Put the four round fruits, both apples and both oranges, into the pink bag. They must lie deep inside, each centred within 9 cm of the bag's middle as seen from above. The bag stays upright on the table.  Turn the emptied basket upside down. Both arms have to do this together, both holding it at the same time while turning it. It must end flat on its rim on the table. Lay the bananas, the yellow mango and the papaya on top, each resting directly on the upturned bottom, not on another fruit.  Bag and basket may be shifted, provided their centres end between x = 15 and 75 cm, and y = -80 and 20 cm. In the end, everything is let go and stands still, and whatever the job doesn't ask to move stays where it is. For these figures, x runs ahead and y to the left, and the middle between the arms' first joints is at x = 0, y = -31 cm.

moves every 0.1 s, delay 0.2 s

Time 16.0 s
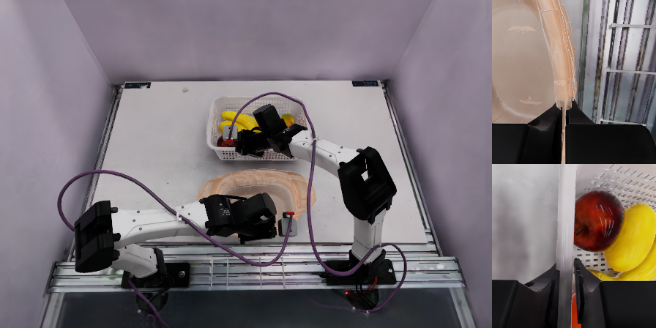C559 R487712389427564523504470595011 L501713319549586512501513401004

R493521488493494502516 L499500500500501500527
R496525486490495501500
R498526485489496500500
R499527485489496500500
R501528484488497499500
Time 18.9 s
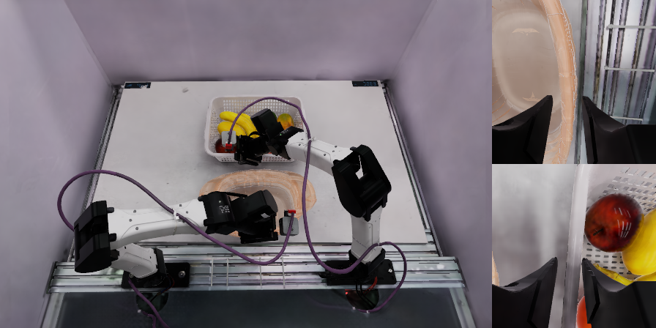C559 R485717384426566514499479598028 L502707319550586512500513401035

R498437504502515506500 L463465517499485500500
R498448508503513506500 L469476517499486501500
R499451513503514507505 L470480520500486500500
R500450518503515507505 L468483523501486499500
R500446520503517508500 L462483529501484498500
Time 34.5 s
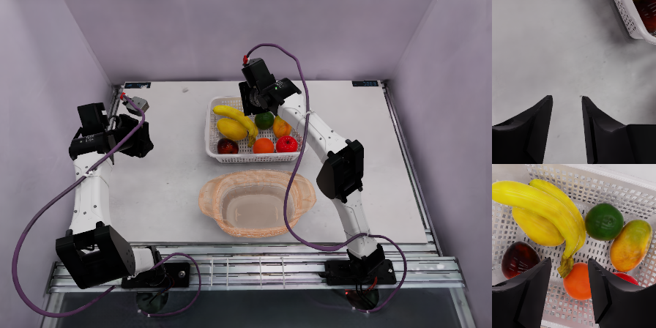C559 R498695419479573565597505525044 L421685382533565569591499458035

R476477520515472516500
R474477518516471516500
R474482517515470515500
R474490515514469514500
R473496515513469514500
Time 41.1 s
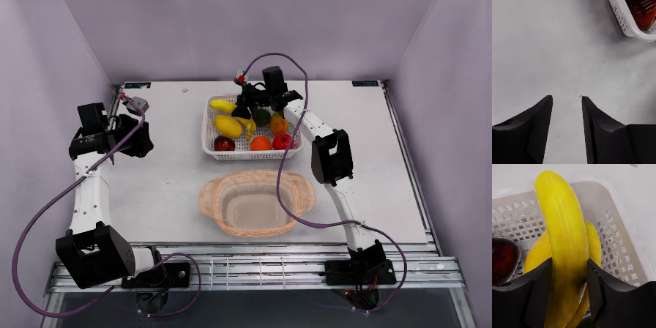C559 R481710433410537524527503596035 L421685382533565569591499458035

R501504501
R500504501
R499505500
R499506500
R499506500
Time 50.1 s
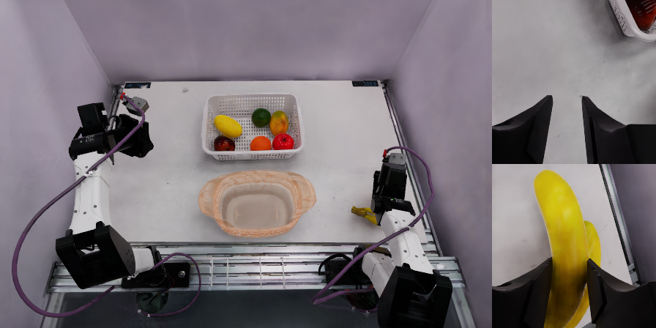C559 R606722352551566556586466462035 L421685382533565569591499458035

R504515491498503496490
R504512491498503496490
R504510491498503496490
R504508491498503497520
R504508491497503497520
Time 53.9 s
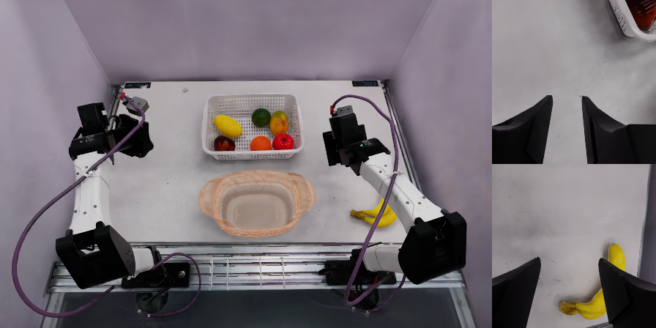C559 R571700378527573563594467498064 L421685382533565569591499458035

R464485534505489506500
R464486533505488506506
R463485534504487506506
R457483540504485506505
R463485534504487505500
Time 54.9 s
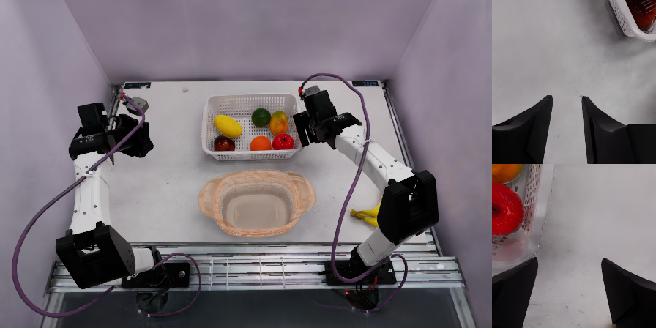C559 R548699398508574567595474518070 L421685382533565569591499458035

R462485531504486505505
R456484537504485505500
R463486530503486504500
R464490527502486504500
R464490526501485504500
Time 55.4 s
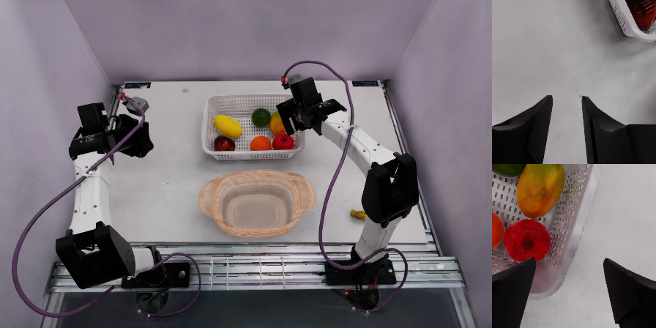C559 R536697409497573568593477529075 L421685382533565569591499458035

R459488531502484505500
R465490524502486504500
R465494522501486503506
R464495523501485503506
R459492530502484504500
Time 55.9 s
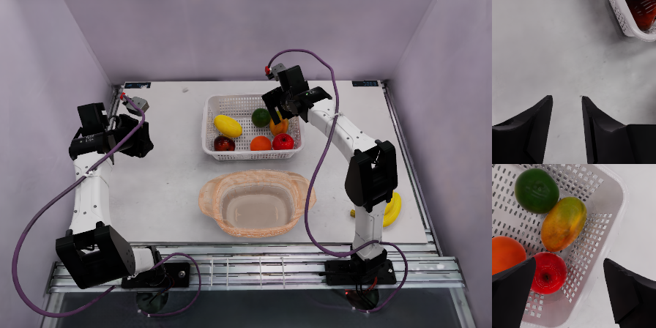C559 R525697419486572568590480540075 L421685382533565569591499458035

R466495522502486504500
R468501520501486503500
R470503518500487503500
R468501522501487503500
R471503518501487503500
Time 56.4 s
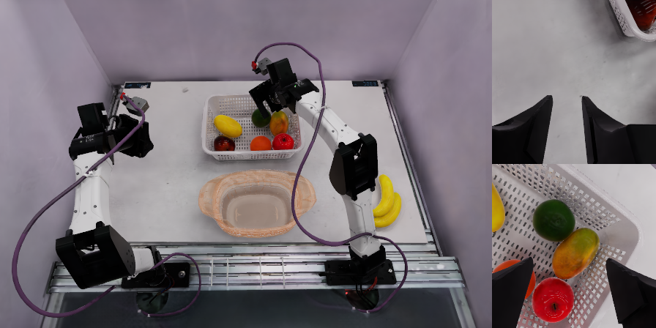C559 R514698429477571566585482549080 L421685382533565569591499458035

R478503510500489502500
R485503505499491501500
R489502504500493501500
R491502503500494501500
R492504502500494501500
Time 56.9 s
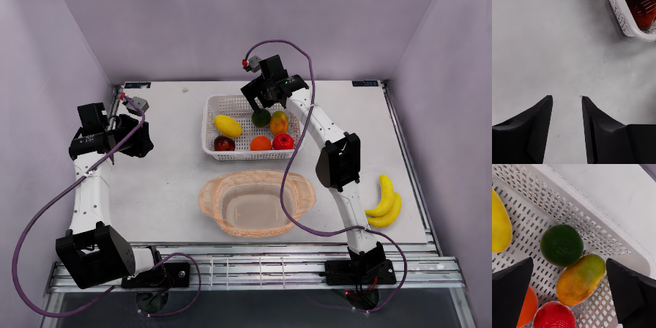C559 R507702436471571564582484555080 L421685382533565569591499458035

R492503502500495501500
R492502503500495501500
R492501504500495501500
R492499504501495502500
R493498502501495502500
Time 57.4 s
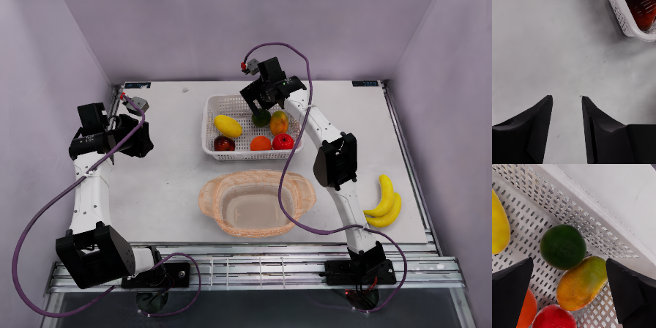C559 R507706437471573562581484556080 L421685382533565569591499458035

R494496500501495502500
R494495500501495502500
R494495501501495502500
R494495501501495502500
R494495501501495501500
R495495501501496501500
R497495501501497501500
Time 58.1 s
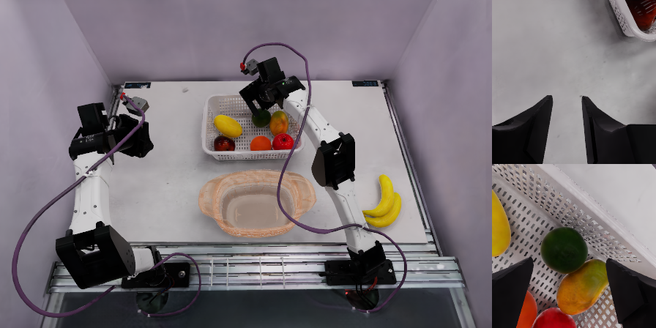C559 R506707437470573561580485558080 L421685382533565569591499458035

R499498500
hold
hold
hold
hold
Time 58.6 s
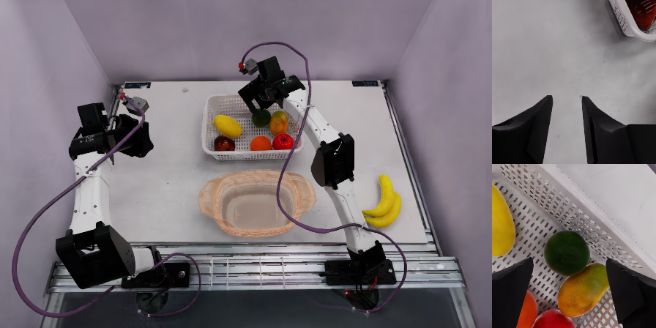C559 R505706437467572561578485560080 L421685382533565569591499458035

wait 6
R503498498
R505497495502501501500
R506512493499501500500
R506519494499501499500
R502505502503501501500
R500508506504501502500
R500513507504501502500
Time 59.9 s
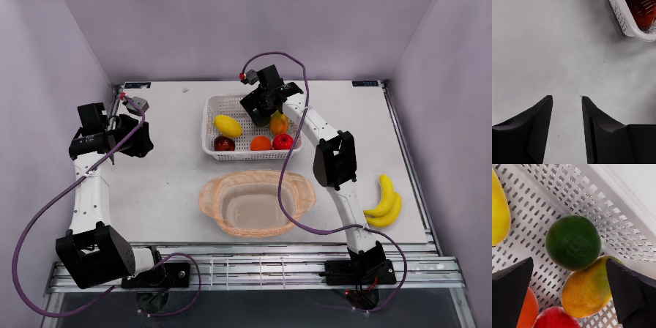C559 R507717433470578555578487562080 L421685382533565569591499458035

R501516507504501502500
R501519507504500502500
R500518506503500502500
R502519503
R501516502
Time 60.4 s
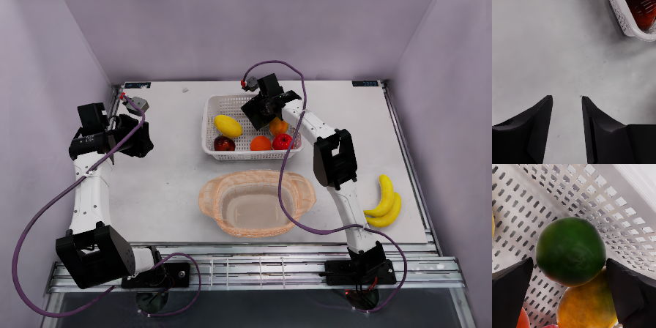C559 R507725435470577556578486561080 L421685382533565569591499458035

R501516502498500500500
R501514501
R500513501
R501513500
R502513498
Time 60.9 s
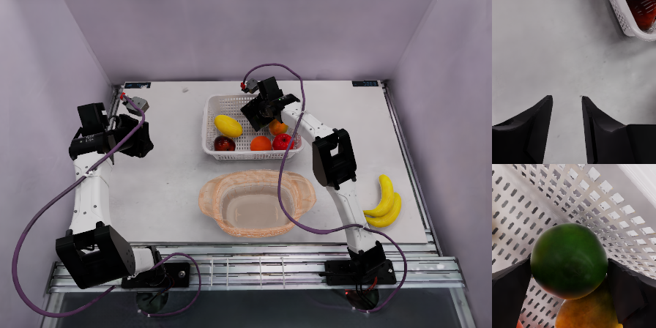C559 R506728436469576557578486561080 L421685382533565569591499458035

R502512497497500499460
R502512497497500499460
R502512497497500499460
R502512497497500499460
R502512497497500499460
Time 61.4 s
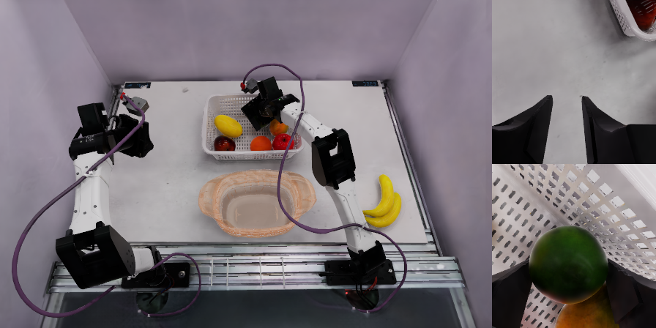C559 R506729437469576557578486561074 L421685382533565569591499458035

R502512497497500499460
R499502501
R496492505
R496485504
R497478499
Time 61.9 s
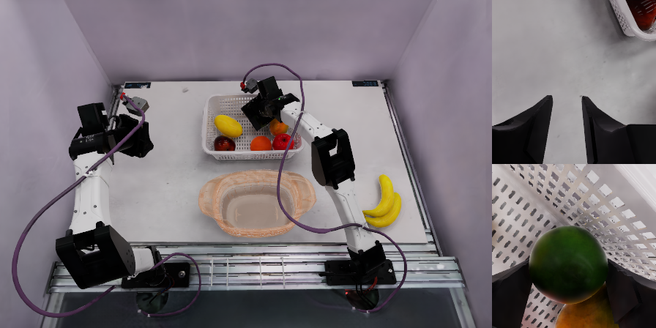C559 R506729437469576557578486561074 L421685382533565569591499458035

R501476494
R501474494
R502481495
R501481497
R499479500503501502490
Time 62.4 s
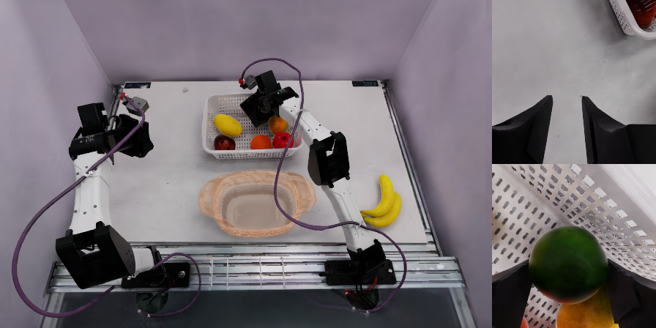C559 R506726437470579554578487562074 L421685382533565569591499458035

R499478501504501502490
R499478502504501502490
R500479502504501502490
R500480502504501502490
R499482502503501502490
R498488503503501502490
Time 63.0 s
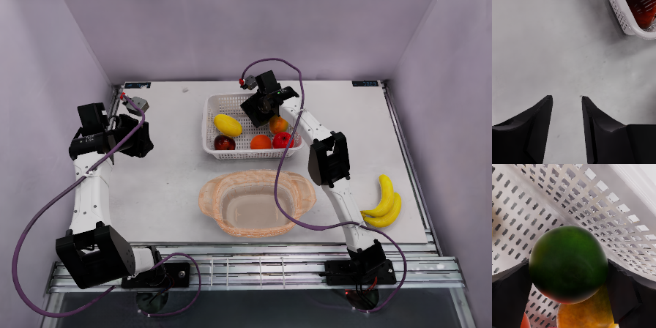C559 R506725437471579553578487562074 L421685382533565569591499458035

R498496503
R499501503
R499502502
R500502501
R499503500
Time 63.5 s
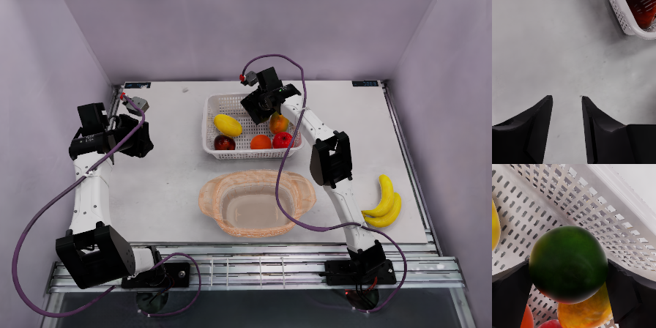C559 R506721437470577555578487561074 L421685382533565569591499458035

R500502500
hold
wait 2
R498496503503499501490
R496493507507500503490
R495472505510500504490
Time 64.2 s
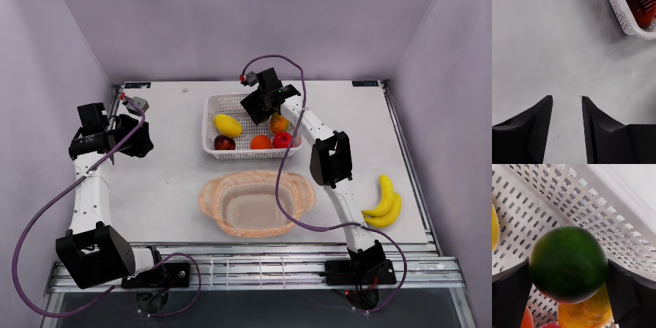C559 R506721437470577556578487561074 L421685382533565569591499458035

R494450503512500505490
R493431503513494506490
R493425501513488506490
R494433495511481504490
R495442490509476502490
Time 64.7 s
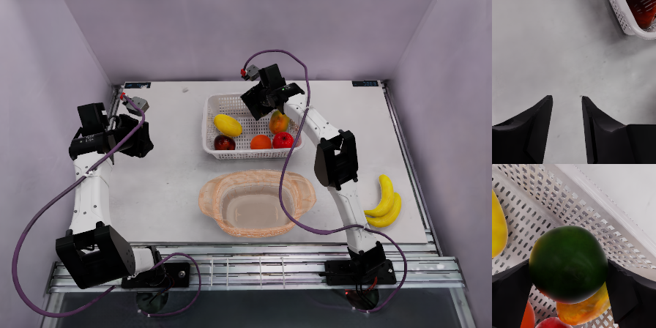C559 R505710438466570562578485560074 L421685382533565569591499458035

R496453476506472500490
R496457466504470499490
R493465455502469498490
R492474449500469497490
R491492456497475496490
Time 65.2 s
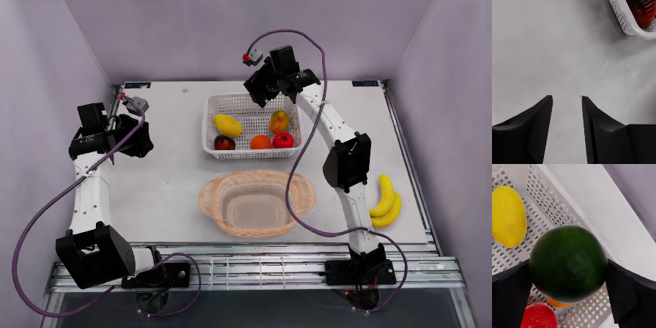C559 R505688435448560560563480575074 L421685382533565569591499458035

R490504454495475495490
R490512451493474494490
R491515456493477495490
R490510450493476496490
R489508446494474496490
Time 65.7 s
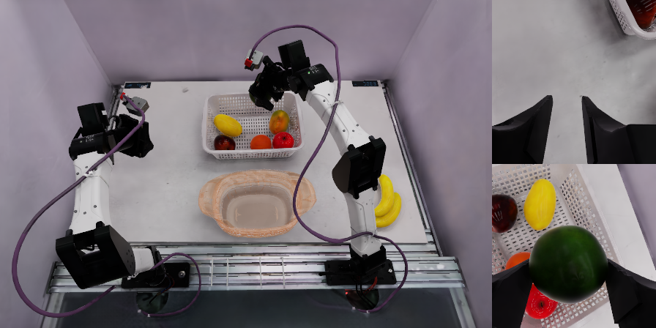C559 R504680422436561546542478588074 L421685382533565569591499458035

R489508452494477497490
R489509449494475497490
R489512446493474497490
R492515452493478497490
R491515447492476498490
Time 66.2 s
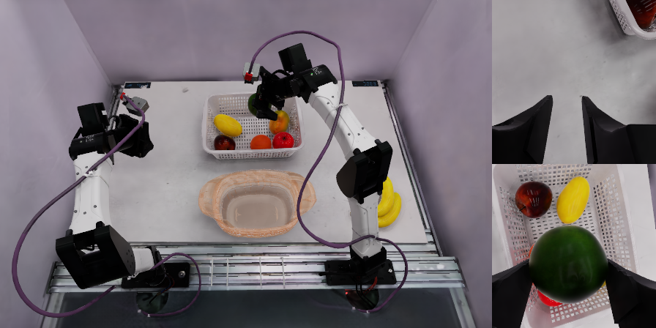C559 R503679409429565529520479596074 L421685382533565569591499458035

R491513444493474499490
R492512451493477499490
R491511446493475500490
R491511443494474500490
R493512448493477500490
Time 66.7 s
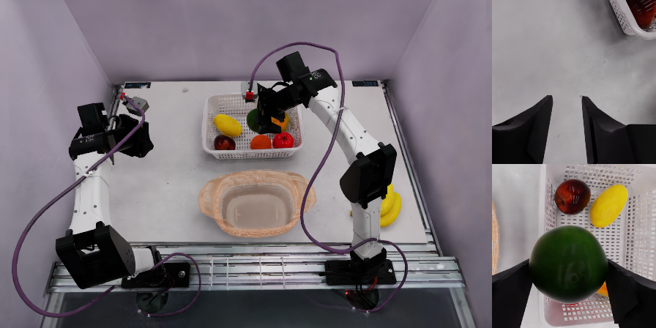C559 R501682395427567511498481598074 L421685382533565569591499458035

R493511445494476501490
R493510443494474502490
R495511449493478501490
R493509445493476502490
R493509442493475502490
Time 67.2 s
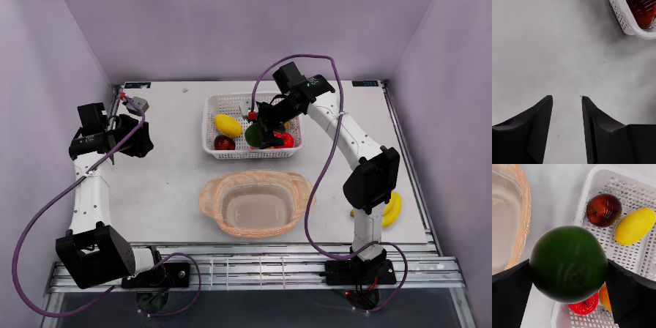C559 R500684382427568494475482595074 L421685382533565569591499458035

R495510447493478502490
R495509443493476502490
R496508441493475503490
R497507448492479502490
R497508444492477502490
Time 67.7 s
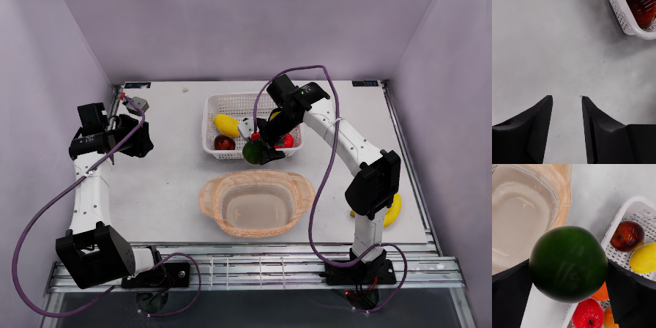C559 R498686368430568478454480587074 L421685382533565569591499458035

R497507442492476503490
R499507447492479502490
R499506447491480502490
R500504452492482502490
R500505453491483501490
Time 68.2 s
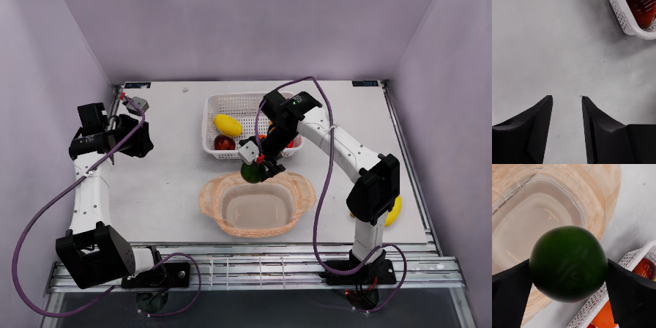C559 R496688354436567463435479573074 L421685382533565569591499458035

R501504456491484501490
R501504460490486500490
R502503464490488500490
R502503466490490500490
R503503468490491499490
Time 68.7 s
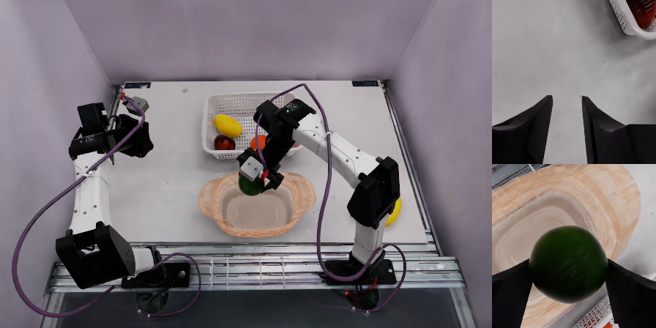C559 R495689345442567454424475560074 L421685382533565569591499458035

R503503469489492499490
R503502470490493499490
R503502469489493499490
R503501472489494498490
R503500476490495499490
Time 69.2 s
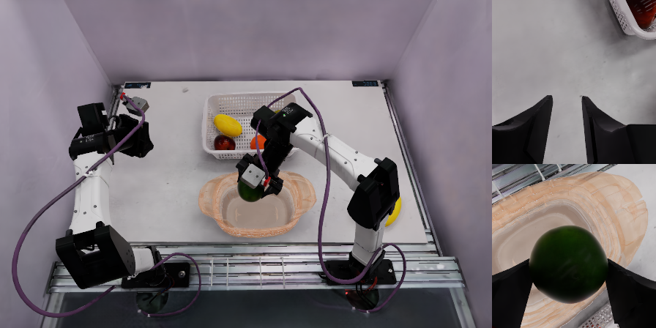C559 R495690341445567450420475554074 L421685382533565569591499458035

R504501479489496498490
R503501480489497498490
R504501480489497498490
R503501480489498498490
R503501482490498497490
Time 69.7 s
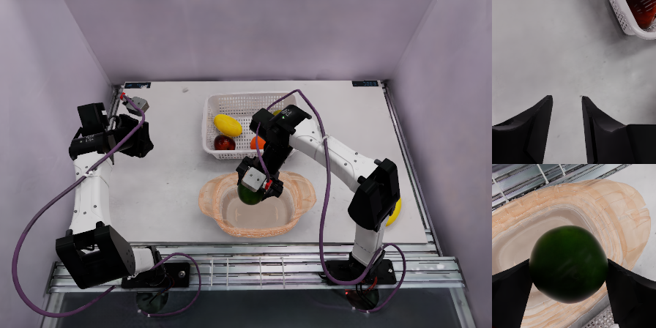C559 R495690339446566448419474552074 L421685382533565569591499458035

R503502486492499497490
R503503491494499497490
R502504496496500498490
R501505499
R501505501
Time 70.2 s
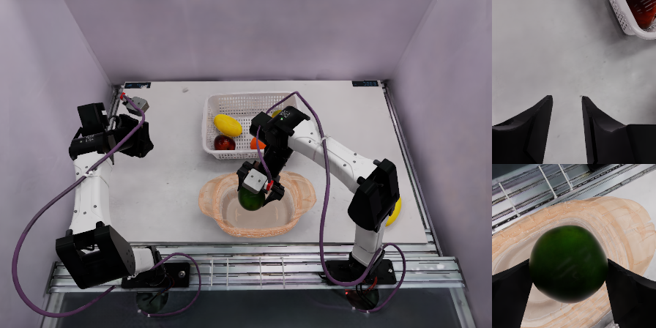C559 R495688334447562442418478552074 L421685382533565569591499458035

R500504502
R500503503
R500502502
R500501502
R500500502
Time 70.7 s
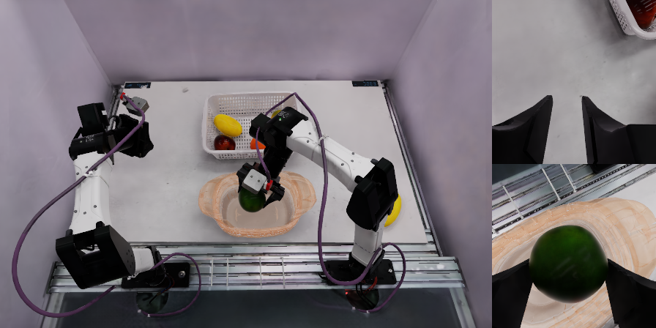C559 R495690334448562441417481553074 L421685382533565569591499458035

R500500502
R500500502
R500500502
R500500502
R500500502
R500500502
R500500502
hold
R501511501500500498490
R503522500499500495490
R504536499497500492490
R503544500496500490490
R502541501497500490490
R502542500498500490490
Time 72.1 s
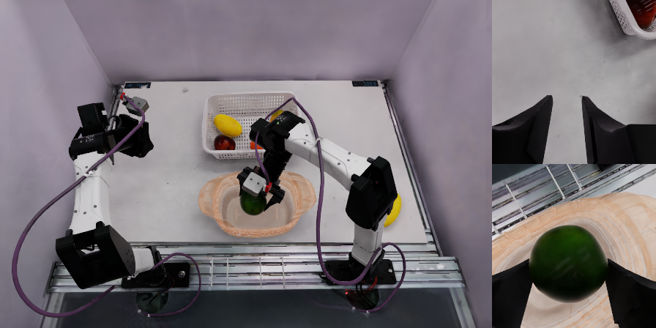C559 R497696333450561439417485553074 L421685382533565569591499458035

R503543498498500489490
R503533497499499491490
R503534497499499492490
R504534497500499494490
R505535495500499495490
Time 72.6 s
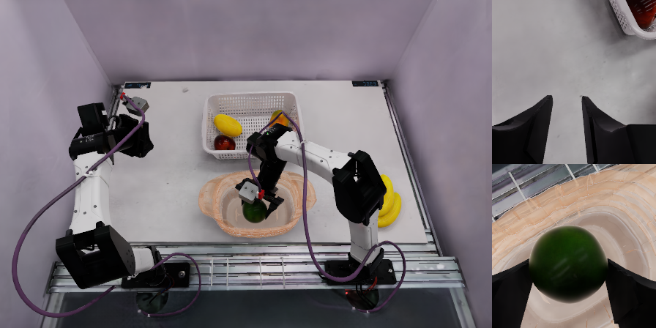C559 R498710333456563435416497554074 L421685382533565569591499458035

R505535495501499496490
R503529496502499497490
R502524497502500498490
R500518498
R499515499
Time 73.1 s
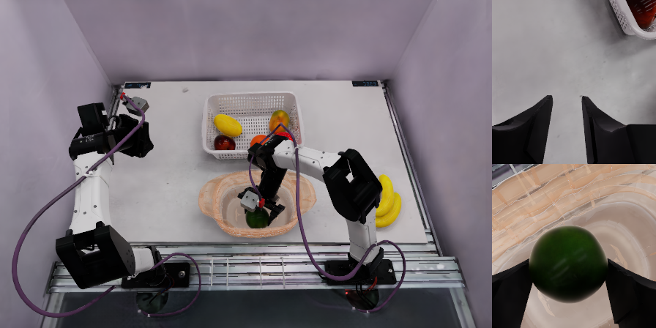C559 R500722331459563434416500554073 L421685382533565569591499458035

R498510499
R499507499501499497490
R500505498501499497514
R501504497500499497511
R501503497500499497510
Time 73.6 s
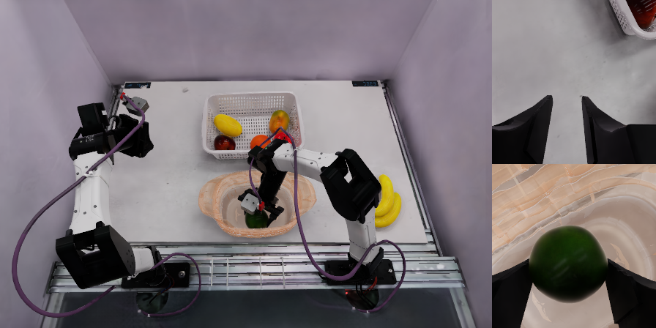C559 R499725332457563435416499554074 L421685382533565569591499458035

R501503497500499497500
R501503497500499497500
R501502499
hold
R499496502
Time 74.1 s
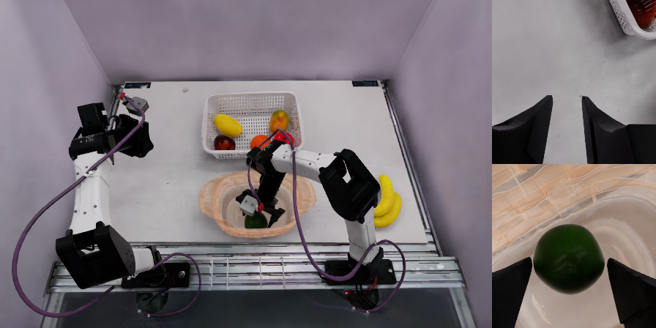C559 R499726331459564435415500553083 L421685382533565569591499458035

R496492503
R496485503
R497479503
R500478501
R501479499
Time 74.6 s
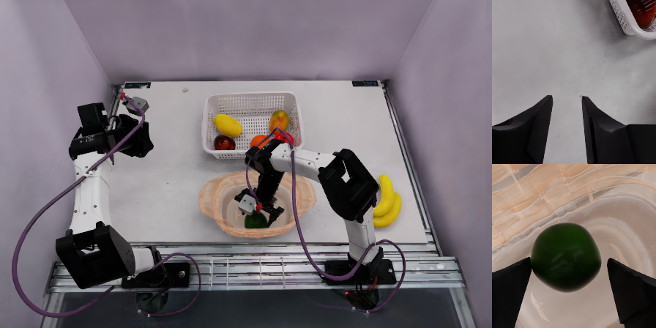C559 R499725332460565436415500553083 L421685382533565569591499458035

R502483499
R501487499
R500489500
R500489500
R499489501
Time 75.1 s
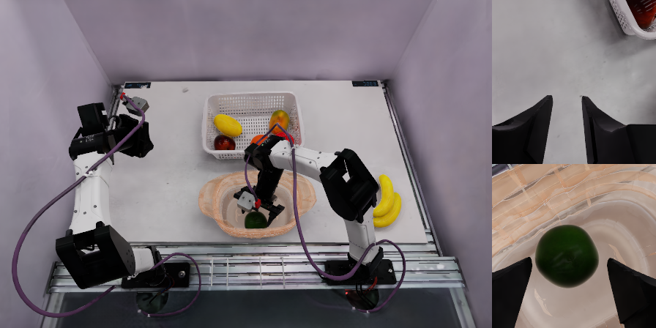C559 R499722332461565434415503553083 L421685382533565569591499458035

R499489501
R499490501
R499492501
R500494500
R499495501
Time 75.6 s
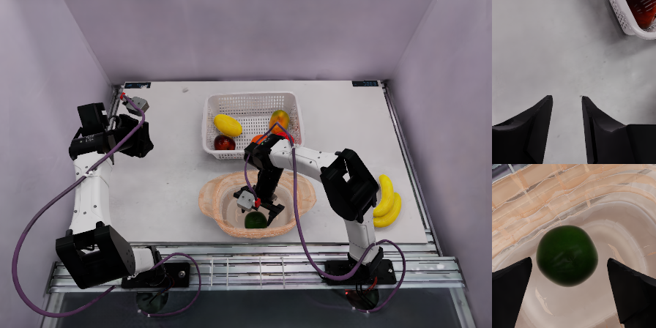C559 R499721332461564434415503553083 L421685382533565569591499458035

R499497501
hold
hold
hold
R498490501501500502500
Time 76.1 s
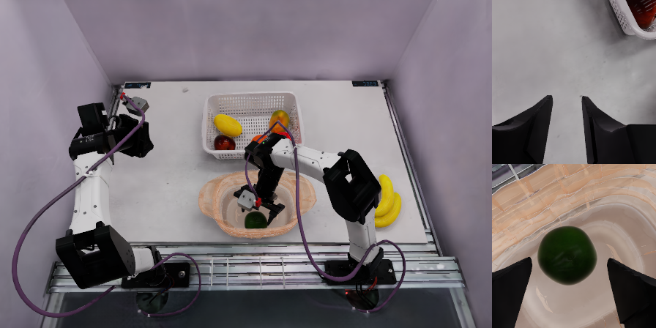C559 R499719332460565435415502553083 L421685382533565569591499458035

R496480502502500503500
R496459502503501504500
R498443501503502505500
R502443501504507498500
R506450502505513491500
R509464507504518484500
R510473512504521480500
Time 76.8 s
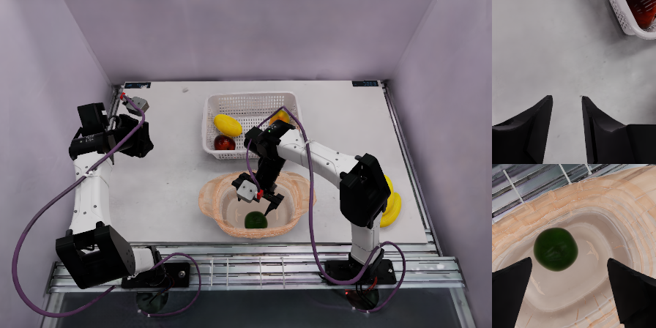C559 R496702334454567441417491555083 L421685382533565569591499458035

R511481520505524479500
R512486526506525480500
R513493530506526481500
R513497534506527482500
R513503537506528483500
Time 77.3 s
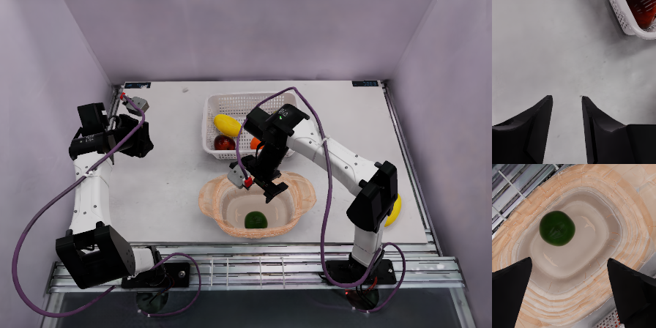C559 R498689340454579459431498572083 L421685382533565569591499458035

R512507540505528483500
R510512542504529483500
R508515543504529483500
R508517542504529484500
R509517542505530485500
